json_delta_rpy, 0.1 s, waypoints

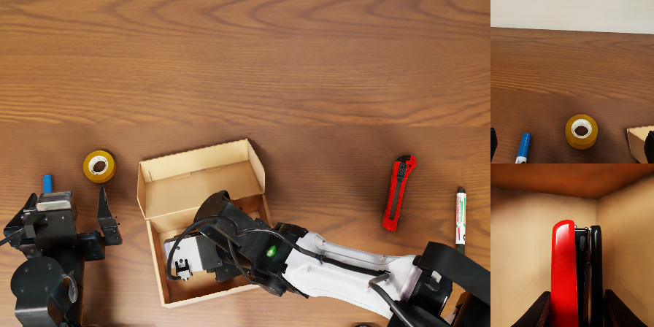R 194 80 40, 25 47 -84, 89 23 40, 31. L 232 275 157, 95 12 -29, 11 -99 -6, 93. Camera 24 36 908, 33 -3 -94, 0 -100 3

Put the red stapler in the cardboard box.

{"right": {"position": {"x": 1.5, "y": -11.9, "z": -8.2}, "rotation": {"roll": -1.7, "pitch": -1.1, "yaw": -1.6}, "grip": 0.51}, "left": {"position": {"x": 0.0, "y": 0.0, "z": 0.1}}}
